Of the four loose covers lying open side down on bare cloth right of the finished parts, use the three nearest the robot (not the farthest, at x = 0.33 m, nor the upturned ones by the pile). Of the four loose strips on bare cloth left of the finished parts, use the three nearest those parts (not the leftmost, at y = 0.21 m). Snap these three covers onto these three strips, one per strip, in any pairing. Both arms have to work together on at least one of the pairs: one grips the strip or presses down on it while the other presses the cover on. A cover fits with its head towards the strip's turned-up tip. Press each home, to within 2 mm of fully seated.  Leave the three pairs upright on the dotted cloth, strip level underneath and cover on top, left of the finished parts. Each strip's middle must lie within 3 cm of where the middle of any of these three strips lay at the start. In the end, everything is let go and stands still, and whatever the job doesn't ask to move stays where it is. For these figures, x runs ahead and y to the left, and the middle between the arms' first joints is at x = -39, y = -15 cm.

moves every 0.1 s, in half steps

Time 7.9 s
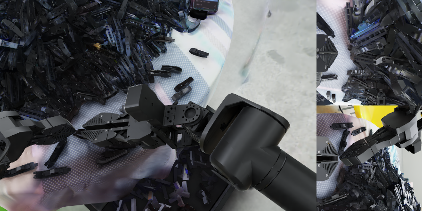C562 R459654313413547511513500599010e580616246 L451656317549575545555433550000e406621204

R503516503 L504514501
R501510502 L501520496
R500508500 L502526492
R505518495 L502520492
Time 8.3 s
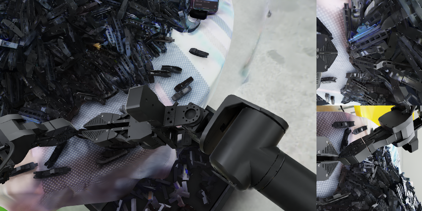C562 R459655314412547512513499599010e580616246 L452658317549574546555433550000e407621203

R508528494e510496501 L500512494
R510534493e512496503 L500512494
R513534491 L500512494
R511532491495498488491 L500512494
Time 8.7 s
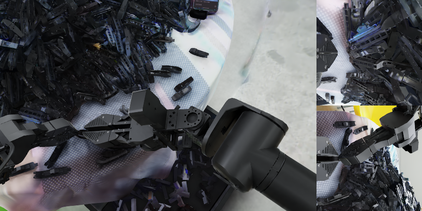C562 R459656314412546512513498599010e581615247 L452658317550574546555432549000e407621203

R510532493493500481491 L500512494
R509528492494500477491 L498512493
R509528492495500474491 L498512493
R503514497496500484491e493474523 L497496497
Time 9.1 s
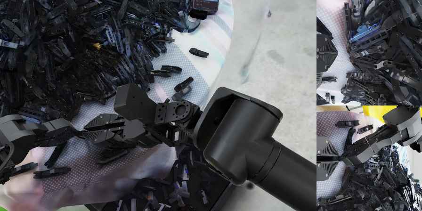C562 R459656314417555511513499599010e579612250 L452658317550574546555432549000e407621203

R498498499e499480516 L496480501
R500498500 L491474504
R502496501 L490470506
R501494498 L491476504
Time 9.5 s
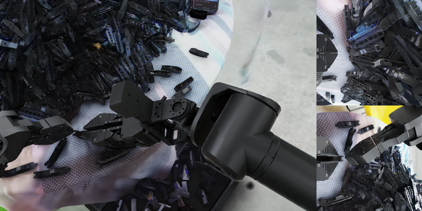C562 R459656314419558510513500599010e579609252 L450655317549575545555434551000e406620204

R500492500 L493478504
R501492502 L493480504
R501492502 L493480504
R501492502e510486509 L493482502
